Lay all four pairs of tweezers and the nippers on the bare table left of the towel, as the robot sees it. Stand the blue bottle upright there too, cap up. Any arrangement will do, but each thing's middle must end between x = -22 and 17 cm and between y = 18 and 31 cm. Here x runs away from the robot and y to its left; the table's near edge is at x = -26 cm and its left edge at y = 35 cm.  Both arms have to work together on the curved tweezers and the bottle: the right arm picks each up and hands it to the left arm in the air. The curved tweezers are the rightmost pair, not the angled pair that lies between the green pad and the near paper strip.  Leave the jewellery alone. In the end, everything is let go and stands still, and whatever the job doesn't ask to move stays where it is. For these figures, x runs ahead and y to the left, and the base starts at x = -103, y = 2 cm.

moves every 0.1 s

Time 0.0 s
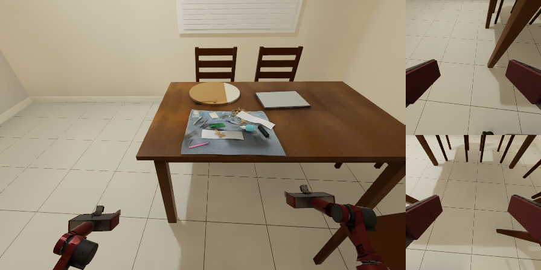C538 R609694387500568573600497502092e614656255 L393704370497567574600501503092e391659237 E500537

L504499502499500499500e500500503 B500500502
R498501499 L513494510498501497500e500499514
R498501499 L528490519497502494500e500498527
L542485525495504491500e501496540
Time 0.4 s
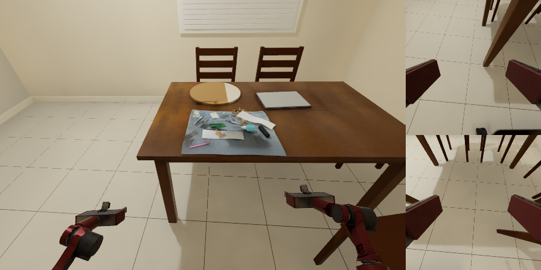C538 R609694387500568573600498502092e614656255 L402703374504571570600494501092e392658245 E500537

L553479527492506490500e502493550
L563471528490508490500e502488561
L569463524488510491500e503482567
L570456516486513494500e503475571
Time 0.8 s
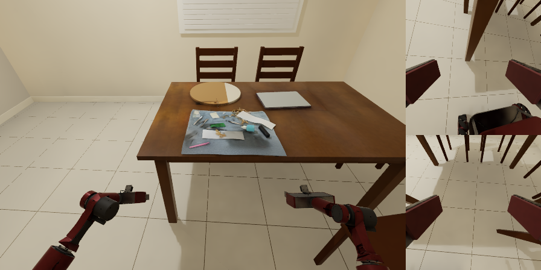C538 R609694387500568573600497502092e614656255 L430692383523581554597478491092e393652270 E500537

L566450506485515497500e504468572
L557445497485516501500e504461570
L545444489486517505500e504456566
L532443483487517509500e504451562
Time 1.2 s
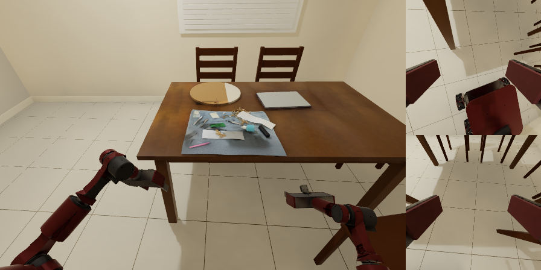C538 R609694387501568573600497502092e614656255 L453671379530592526593477473092e395636298 E500537

L517445480488516513500e504448556
L505447479489514515500e504447549
L495450480491512515500e504450539
L489455482493511515500e503454532
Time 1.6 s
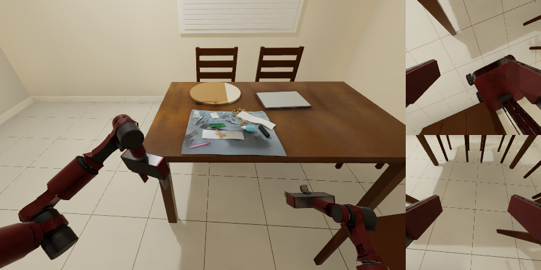C538 R609694387501568573600497502092e614656255 L455650369513599504590490457092e396616317 E500537

L486462487495508513500e502461524
L487471491497505511500e501471516
L492482496499503506500e501483509
L496492500e500493503
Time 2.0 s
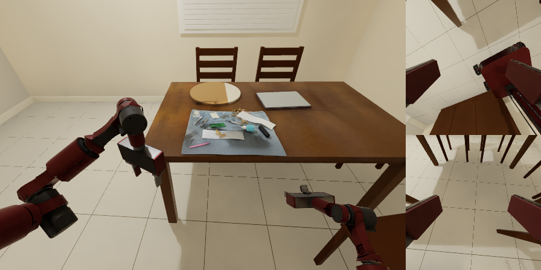C538 R609694387501568573600497502092e614656256 L451640365501600499587499451092e397605324 E500537

L498498501
hold
L499498502
L499499502
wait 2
R499499500e499500501
R496498502499502502500e496499505
R492498504497505505500e491499511
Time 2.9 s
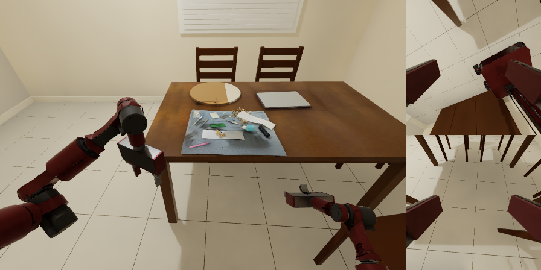C538 R608694388501569572600500499092e612656257 L451640365501600499587499451092e397605324 E500537

R488496506495507507500e486498517
R484493507494509509500e482496521
R480491507493512511500e479495524
R477489506492514512500e475493527
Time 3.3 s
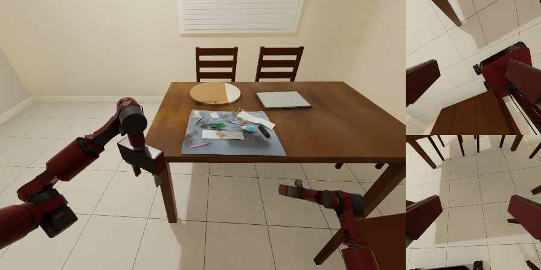C538 R601691390501576565598513483092e604654266 L451640365501600499587499450092e397605324 E500537

R474486505491515512500e473490529
R471482504490517513500e470487532
R469478502490518513500e468484533
R467475499489520513500e467481533
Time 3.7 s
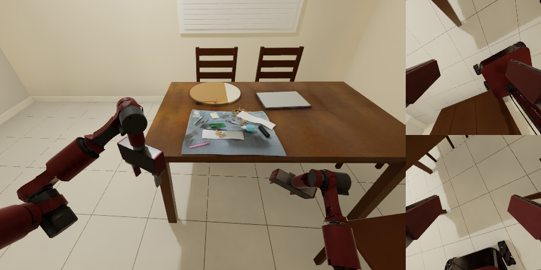C538 R589684390501586551585527454092e592648279 L451640365501600499587499451092e397605324 E500537

R466472495488521512500e466478533
R466469492488522511500e466476531
R465466488488523510500e466474529
R464463485487523509500e467472527
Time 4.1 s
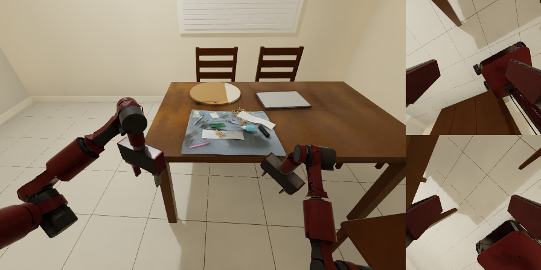C538 R575671386501594534558527423092e578639291 L451640365501600499587499451092e397605324 E500537

R465462482488522508500e468471524
R467461479489522507500e469471520
R468461477489521506500e471471517
R470462477489520504500e473471515
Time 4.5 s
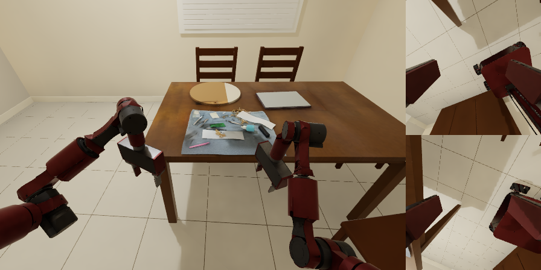C538 R562656376500599516527516405092e565627299 L451640365501600499587499451092e397605324 E500537

R473464477490518503500e476473512
R476467478492516502500e479477509
R480472480493514501500e482480506
R484477483494511500500e486483505
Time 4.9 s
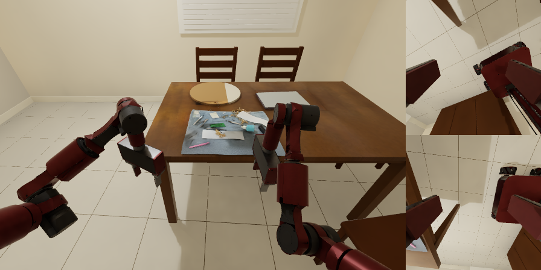C538 R553643367500600504503504400092e557618303 L451640365501600499587499451092e397605324 E500537

R488483488496507500500e490488504
R493491493498504501500e495493502
R497496497e498497501
hold
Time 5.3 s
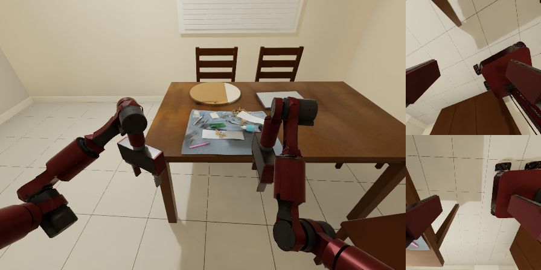C538 R550640364500600501498501400092e555615304 L451640365501600499587499451092e397605324 E500537

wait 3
B505500500
B510499500
B515499500
B518498500
B519498500
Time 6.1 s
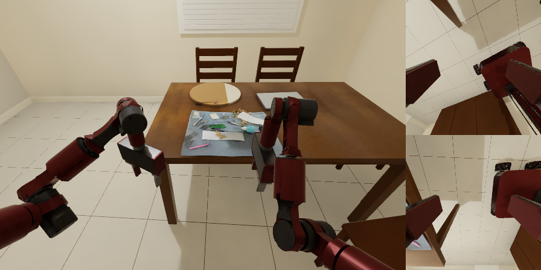C538 R552644365500600501497501400092e556619305 L452644367501600499586499450092e399609326 E500537

B520497500
B520497500
B520497500
B520497500
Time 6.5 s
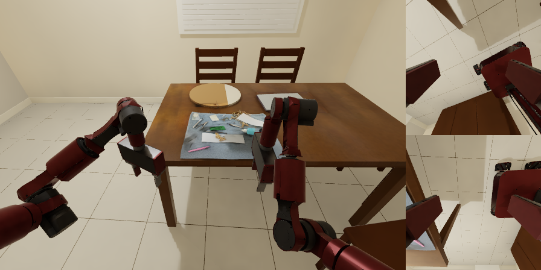C537 R549639366500600501498501400092e554614305 L450639366501600499587499451092e397604324 E500537

B519497500
B519497500
B519497500
B520498500
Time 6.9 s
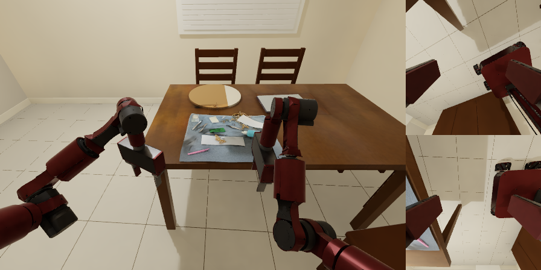C538 R549640364500600501498501400092e553615303 L449640365501600499587499451092e396605323 E500537

B520498500
B520498500
B520497500
B519497500
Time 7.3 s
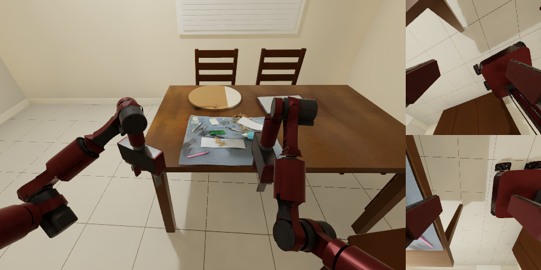C538 R549640368500600501498501400092e553616307 L449640368501600499587499451092e396605327 E500537

B519497500
B519497500
B520497500
B520497500
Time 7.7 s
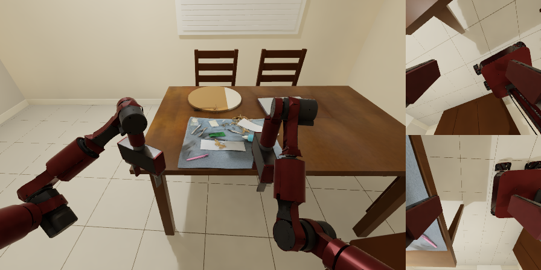C538 R548641364500600501498501400092e553616303 L448641364501600499587499451092e395606323 E500537

B520497500
B520498500
B520498500
B519498500
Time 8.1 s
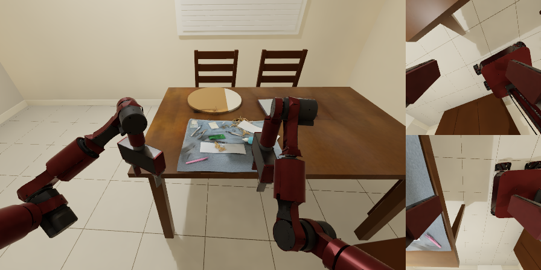C538 R549642366500600501498501400092e553617305 L449642366501600499587499450092e396607325 E500537

B519497500
B519497500
B520497500
B520497500
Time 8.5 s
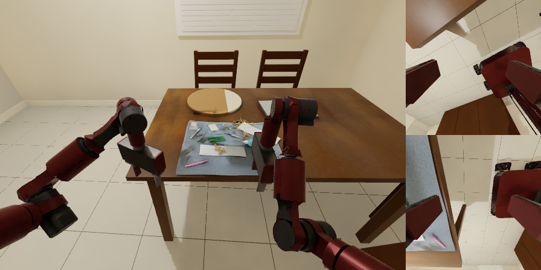C538 R547642364500600501498501400092e552617304 L448642365501600499587499450092e394607324 E500537

B520497500
B520497500
B519497500
B519497500
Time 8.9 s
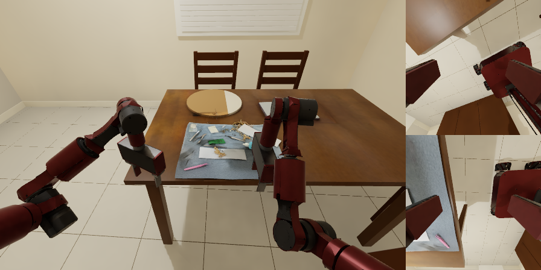C538 R549640362500600501497501400092e553615301 L450640364501600499586499450092e396605323 E500537

B519498500
B520498500
B520498500
B520497500
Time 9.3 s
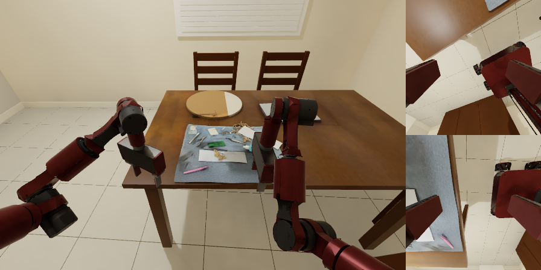C538 R547642365500600501498501400092e552618305 L447642366501600499587499451092e394607324 E500537

B520497500
B520497500
B519497500
B519497500
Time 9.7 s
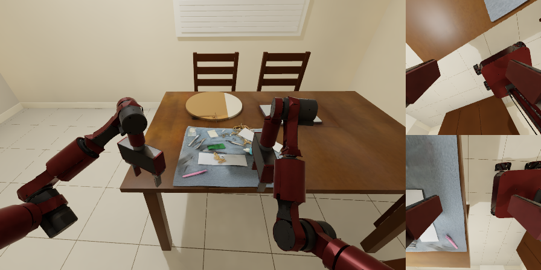C537 R549639366500600501497501400092e553615305 L449640367501600499587499450092e396605326 E500537

B519497500
B520497500
B520497500
B520498500
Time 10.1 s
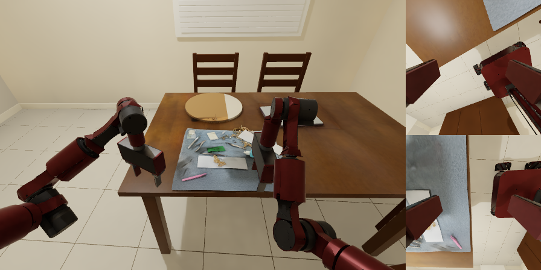C538 R548640364500600501497501400092e552615303 L448640365501600499587499450092e395605323 E500537

B520498500
B519498500
B519497500
B519497500
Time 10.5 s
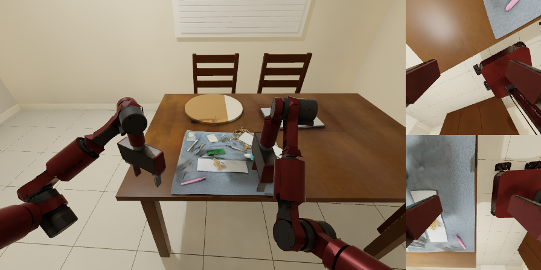C538 R547643363500600501498501400092e551618302 L447643363501600499587499451092e394608322 E500537

B520497500
B520497500
B520497500
B520497500
